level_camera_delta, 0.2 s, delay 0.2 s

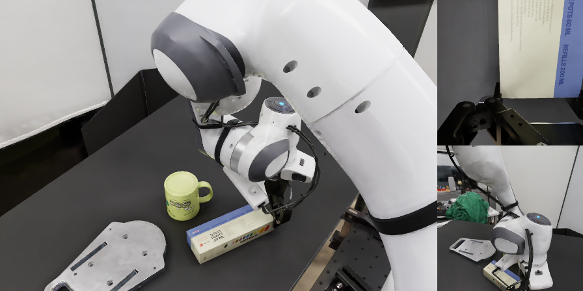R 125 830 663, -1 100 0, -47 0 88, 72. Camera 851, 0 67 74, 100 0 0

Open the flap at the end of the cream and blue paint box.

R499499500502500496481
